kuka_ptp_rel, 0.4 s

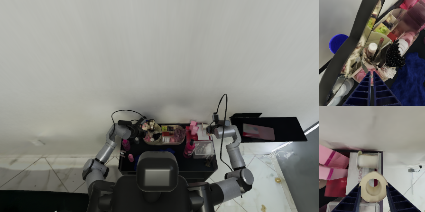R joints -30 -63 9 -86 -61 67 -83, 508 -425 186, 56 4 -82, 7 -100 0, 44. L joints -42 32 -22 -87 57 67 102, 498 57 150, 38 -55 -74, -72 -68 15, 7. Camera -113 -26 1412, 56 -1 -83, 0 -100 1

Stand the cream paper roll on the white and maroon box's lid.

R: PTP_REL {A1 0.81, A2 2.06, A3 1.03, A4 2.02, A5 1.57, A6 -2.97, A7 -1.25}
R: GRIP(37.5)
L: PTP_REL {A1 0.09, A2 -0.26, A3 -0.12, A4 0.21, A5 -0.33, A6 -0.34, A7 -0.19}
L: GRIP(22.4)
